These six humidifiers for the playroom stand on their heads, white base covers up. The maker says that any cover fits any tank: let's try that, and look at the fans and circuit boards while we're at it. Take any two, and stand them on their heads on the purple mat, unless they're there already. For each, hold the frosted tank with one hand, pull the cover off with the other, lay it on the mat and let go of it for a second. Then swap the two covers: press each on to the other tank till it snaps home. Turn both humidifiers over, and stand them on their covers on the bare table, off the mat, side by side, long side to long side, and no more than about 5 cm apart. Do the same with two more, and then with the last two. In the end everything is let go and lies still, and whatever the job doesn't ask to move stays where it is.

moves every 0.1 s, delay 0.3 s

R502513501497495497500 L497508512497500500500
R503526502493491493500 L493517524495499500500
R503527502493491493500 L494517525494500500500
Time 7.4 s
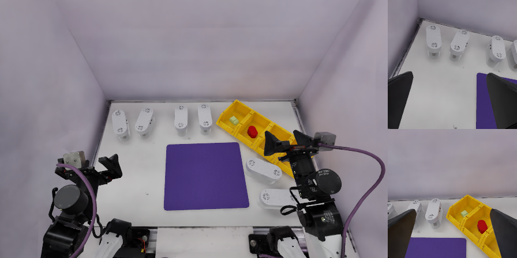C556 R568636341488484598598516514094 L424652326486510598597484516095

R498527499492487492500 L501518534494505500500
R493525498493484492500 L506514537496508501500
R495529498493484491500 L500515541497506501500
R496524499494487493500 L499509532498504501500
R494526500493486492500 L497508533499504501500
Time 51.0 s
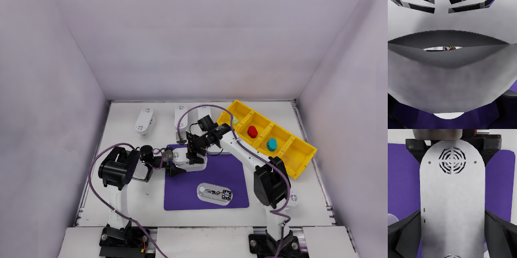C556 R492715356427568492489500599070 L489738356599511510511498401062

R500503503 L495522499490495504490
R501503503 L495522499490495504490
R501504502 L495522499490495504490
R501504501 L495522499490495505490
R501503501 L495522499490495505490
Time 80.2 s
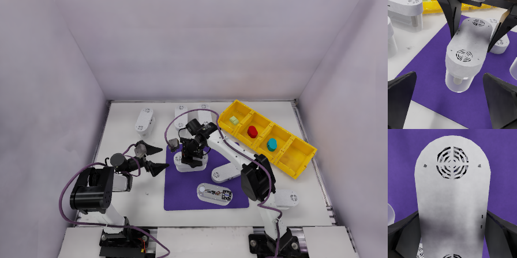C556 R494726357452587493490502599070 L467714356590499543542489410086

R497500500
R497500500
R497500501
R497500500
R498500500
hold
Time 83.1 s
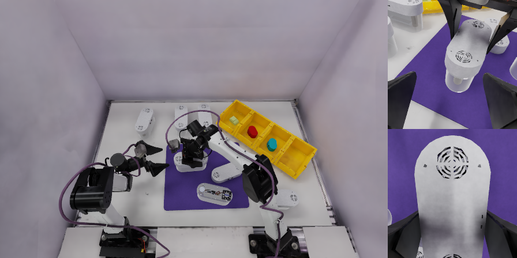C556 R494727357450586495491500600070 L467714356590499543542489410086

R500504500
R500506500
R502511497498500498490
R505517495496500496490
R507522493495500494490
R509528491494500493490
R511533489493500491490
R512537487492500490490
R513538487492500490490
R514540486491500489490
R515542485490500488490
R515543484490500488490
R516543484489500488490
R516543484489500488490
R517545483489500487490
R517547482489500487490
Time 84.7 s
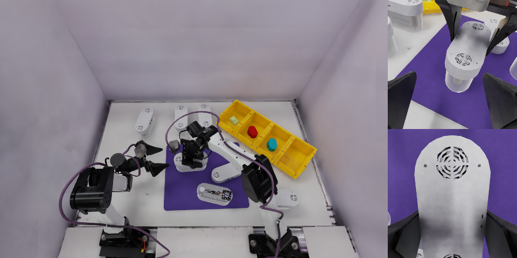C556 R494728357450587496491500600070 L467714356590499543542489410086

R517547482488500487490
R517547482488500487490
R517546482488500487490
R517546482488500487490
R517546482488500487490
R517546482488500487490
R517546482488500487490
R517546482488500487490
R514538485490500489490
R511531488492500491490
R509523491494500493490
R506516494496500495490
R504508497498500497490
R502501499499500499490
R502502499499500499517
R502502498499500499517
R501502498499500499516
R501502498
R502502498
R502502498
R502502498
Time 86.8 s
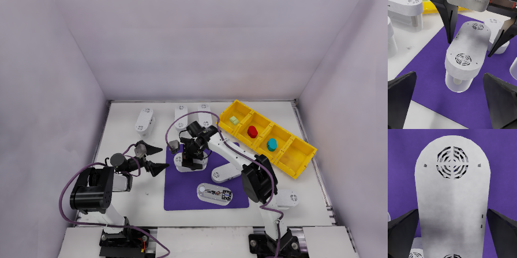C556 R494728357451587496491500600086 L467714356590499543542489410086

R502502499
R502502499
R502494499
R501485499
R500470500
R498455502
R498454503
R510459497499498499500
R521466492498496497500
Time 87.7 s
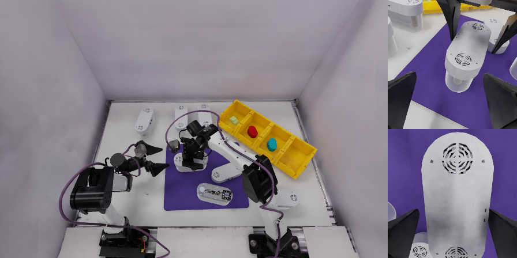C556 R495724356452587495491501600086 L467714356590499543542489410086

R526472490497494496500
R536479490498493497500 L503493497499502500500
R543484491500493498500 L505485494498504501500
R548489490500492499500 L508479491497505501500
R548496488500491499500 L515475484497508501500
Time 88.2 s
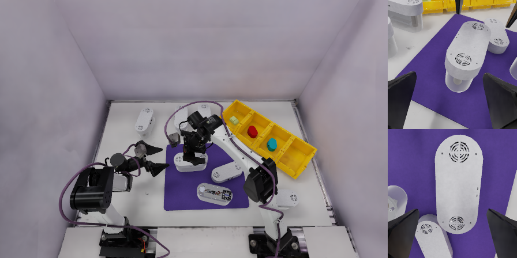C556 R498710355453588493488501599086 L467714356590499543542489410086

R545502489500490500500 L522478476496510500500
R543508488500490500500 L528484470493512500500
R541514489500490501500 L530489466492512501500
R539516490500490502500 L529492464491512501500
R536518492501490502500 L529494464490511501500
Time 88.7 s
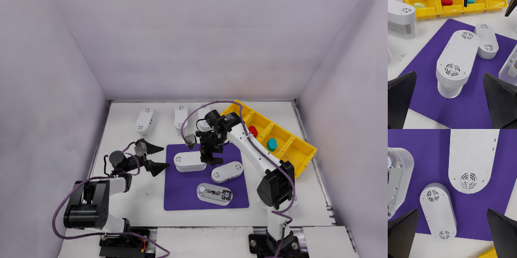C556 R516707352457590491483501598086 L470706352592500539538488408086

R530525496502490503500 L527503465490510501500
R523530498502490503500 L526510467490509501500
R517531499502490503500 L522514471490508502500
R511526502503491503500 L517515476491505502500
R506522504503493503500 L511515483492504501500
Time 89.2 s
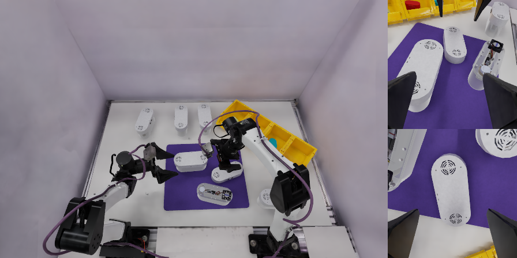C556 R534716346461591485474505597086 L483701338598502522522483404086

R502518504503494503500 L506517487494503501500
R501516504503495503500 L504518490494503500500
R501515504502496502500 L504516492495503500500
R501513503501497502500 L504513492497503500500
R501512503501497502500 L504509492498503500500
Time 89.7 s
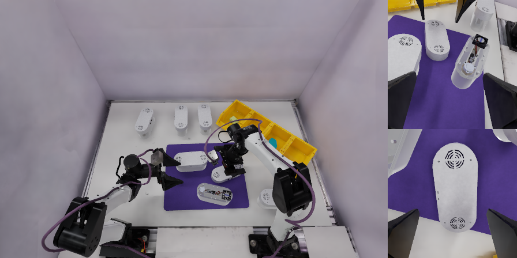C556 R537725346461591484467503595086 L487706333599505516517476404086

R502514502 L504509491499504500500
R503515501 L504510491498504500500
R503514502 L504511491498504500500
R502511502 L503508490498504500500
R502509502 L503505490499504499500
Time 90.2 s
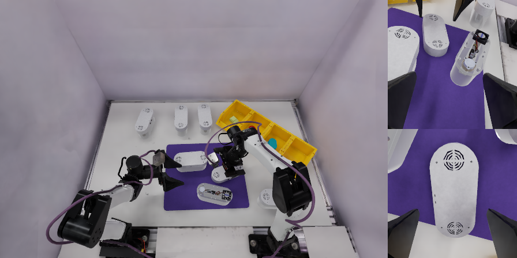C556 R537728346461591484465501594086 L488710333599506515516474405086

R501508501 L502503490499503499500
R502508500 L502502491499503499500
R502508499 L502502490498503500500
R502508499 L502502491498504500500
R501508499 L502502492498503500500
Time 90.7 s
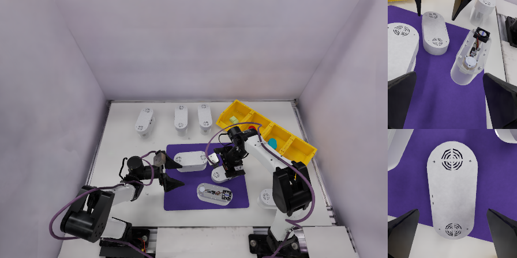C556 R538729347461591485465500594086 L488711333599505515516474405086

R500506499 L501502494
R499506498 L501502496
R499505498 L500500498
R499503498
hold
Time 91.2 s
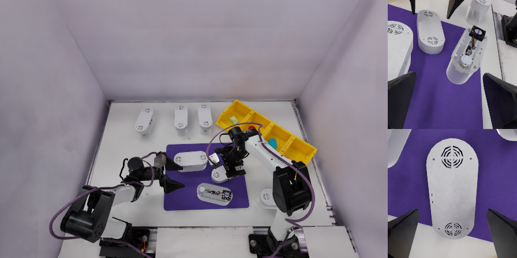C556 R538730347460591485464500593086 L488712331599506512513472405086

hold
hold
hold
R501507502
R501515503
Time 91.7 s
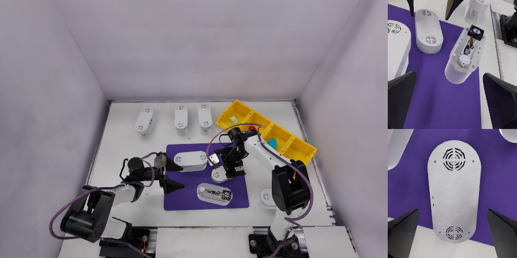C556 R538731347460590483464501593086 L489712330599506512513472405086

R501515503
R501517503
R500514503
R500513503
R500513503
R499512503
R499510503
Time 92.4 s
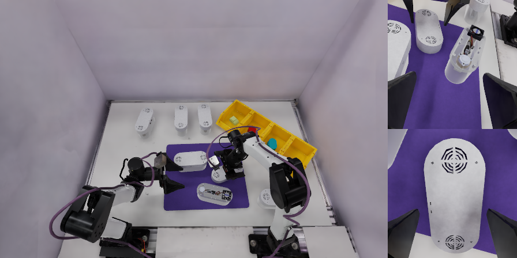C556 R539737346460590483464502593086 L489712330599506512513472405086

R499509503
R499508503
R500507502
R500507501
R500504501
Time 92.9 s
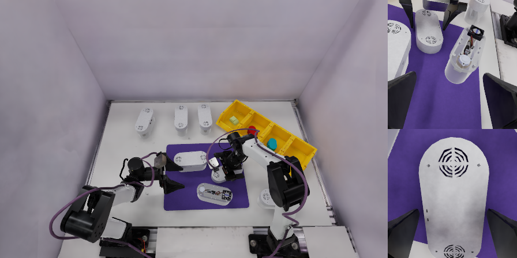C556 R538741347460590483464502593086 L489712330599506512513472405086

R500503501
hold
hold
hold
R500501500500499499460
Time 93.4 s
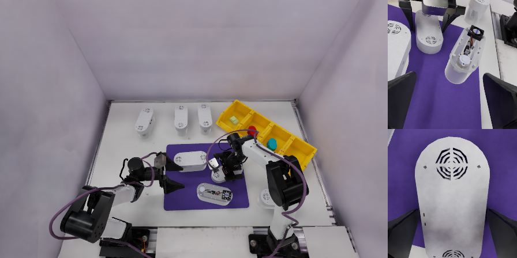C556 R538742347460590483464501593086 L489711330599505512513472405086

R500501500500499499460
R500500500500499499460
R500500500500499499460
R500500501500499499460
R500500500500499499460
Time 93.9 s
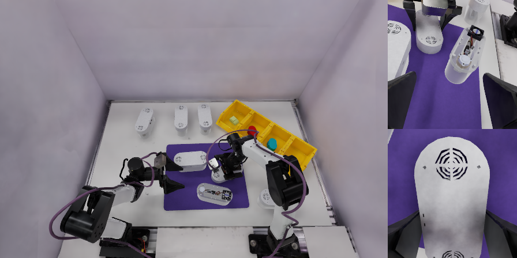C556 R538742347460590483464501593070 L489711330599505512513472405086

hold
hold
hold
hold
hold
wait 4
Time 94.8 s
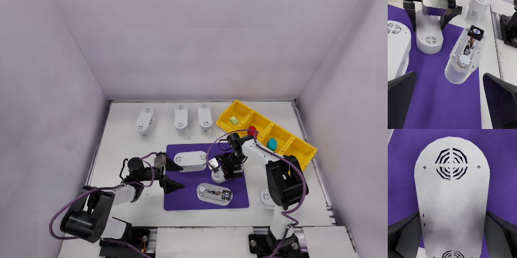C556 R538742347460590483464502593070 L489711330599505512513472405086

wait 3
R501486501500502500490
R501473501
R500451501500508500490
R498432501501514501490
R494418495502519502490
R492410488502522502490
R493430487502518503490
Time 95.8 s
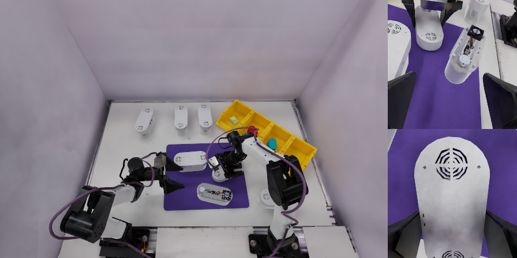C556 R539738348462591482465504594070 L489711330599506512513472405086

R486440473500518503490
R481449462498519502490
R476458455498520502490
R473464453501520503490
R475474454501520504490
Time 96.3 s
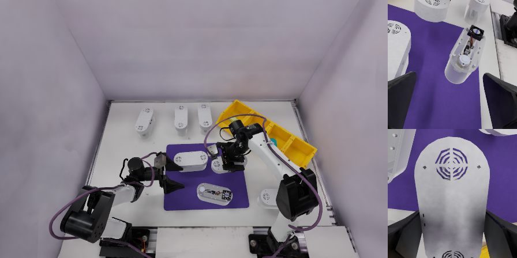C556 R537715346460591492484501599070 L489711330599506512513472405086

R477491457500521503490
R476500465501520504490
R477504472503519504490
R480502481504517505490
R483502492505515507490
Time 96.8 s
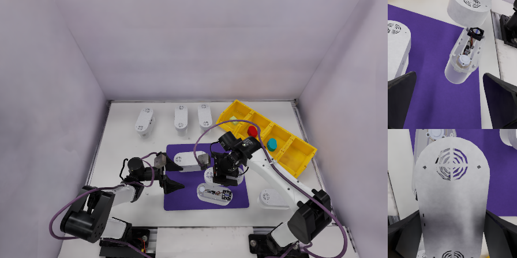C556 R528707327462593497500504600070 L489711330599506512513472405086

R487503499505513508490
R489506502505511507490
R489504502505508507490
R488501502506506508490
R489499502505505508490
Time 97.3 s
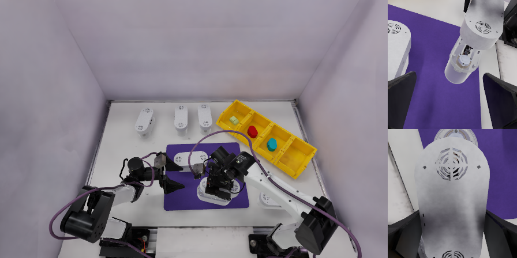C556 R525714319465594502516504599070 L489711330599506512513472405086

R490498502505505508490
R489498502505505508490
R489498502505504508490
R490495502505503508490
R490492503505503508490
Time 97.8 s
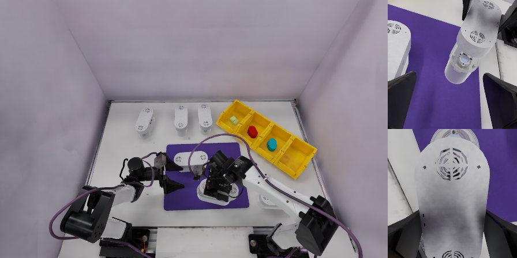C556 R524717318466594504520503598070 L489711330599506512513472405086

R491490503505502508490
R491490502505502507490
R492490502505502507490
R492491502504502507490
R493491502504501507490
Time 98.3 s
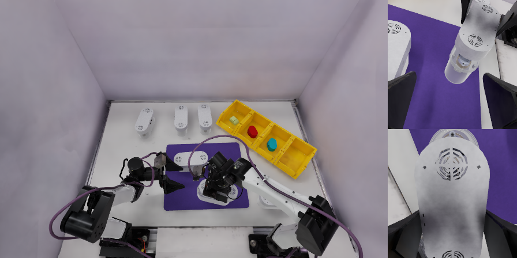C556 R524719318465594505521503598070 L489711330599506512513472405086

R494494502503501505490
R496498501
R497501500
R499502499
R499502498
